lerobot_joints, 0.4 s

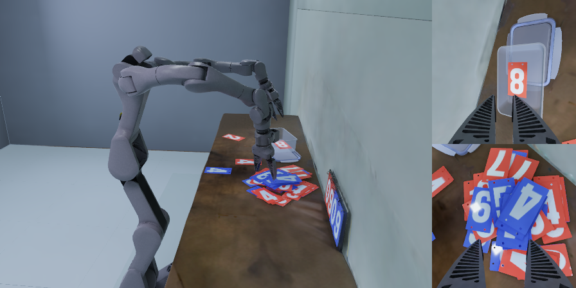R joints 36 -23 -132 -68 96 -46 27, 604 -110 83, 10 26 -96, 77 -63 -9, 94. L joints -9 62 78 -80 7 37 -67, 689 471 198, 41 14 -90, -85 -30 -43, 35. Camera 535 -1768 830, -9 93 -34, 99 10 0
{"right_j1.pos": 35.5, "right_j2.pos": -23.1, "right_j3.pos": -132.2, "right_j4.pos": -68.1, "right_j5.pos": 95.9, "right_j6.pos": -45.8, "right_j7.pos": 27.0, "right_grip.pos": 78, "left_j1.pos": -9.4, "left_j2.pos": 62.1, "left_j3.pos": 77.6, "left_j4.pos": -80.3, "left_j5.pos": 7.1, "left_j6.pos": 37.0, "left_j7.pos": -67.0, "left_grip.pos": 29}

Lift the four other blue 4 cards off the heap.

{"right_j1.pos": 34.1, "right_j2.pos": -23.4, "right_j3.pos": -131.0, "right_j4.pos": -66.3, "right_j5.pos": 100.4, "right_j6.pos": -47.7, "right_j7.pos": 22.5, "right_grip.pos": 79, "left_j1.pos": -9.4, "left_j2.pos": 62.1, "left_j3.pos": 77.6, "left_j4.pos": -80.3, "left_j5.pos": 7.1, "left_j6.pos": 37.0, "left_j7.pos": -67.0, "left_grip.pos": 30}
